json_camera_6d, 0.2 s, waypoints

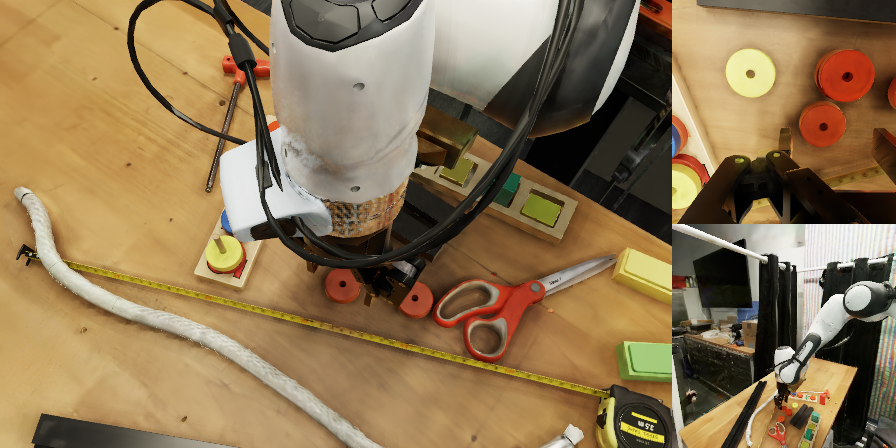R 8 52 557, 0 47 88, 84 47 -25, 57. Camera 555, 0 -46 -89
{"arm": {"position": [0.008, 0.052, 0.557], "rotation": [0.537, -0.747, 0.393, 0.844, 0.473, -0.253], "gripper": 0.057}}

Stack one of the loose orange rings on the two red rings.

{"arm": {"position": [0.007, 0.052, 0.561], "rotation": [0.538, -0.750, 0.386, 0.843, 0.478, -0.247], "gripper": 0.057}}
